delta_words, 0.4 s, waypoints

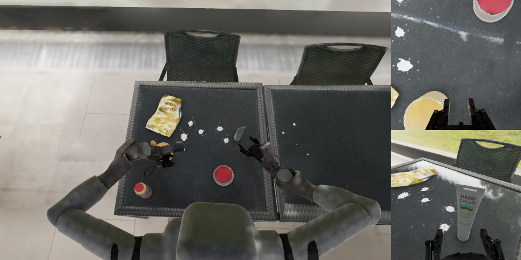R 241 1129 400, -55 31 78, 82 -1 58, 65. L -135 1109 305, 41 91 8, 17 2 -99, 32. Camera 1231, -1 92 39, 100 2 0

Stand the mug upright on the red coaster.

R right 3 down 5 away 17 tipaway 5 cw 5 tipleft 5 open 1 L left 37 down 10 away 20 tipnear 1 ccw 7 tipleft 1 open 1
